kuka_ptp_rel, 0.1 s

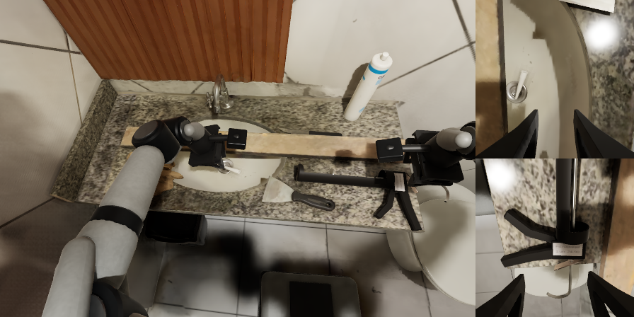R joints -64 42 -67 -128 -13 78 -79, 426 -70 151, 2 0 -100, 100 -6 2, 53. L joints -40 79 -41 -93 11 -7 -74, 468 365 96, -1 -35 -94, -100 3 0, 29. Torso joints 700. Base. Camera 189 263 671, 44 9 -89, 6 -100 -7

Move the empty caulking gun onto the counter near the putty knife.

END
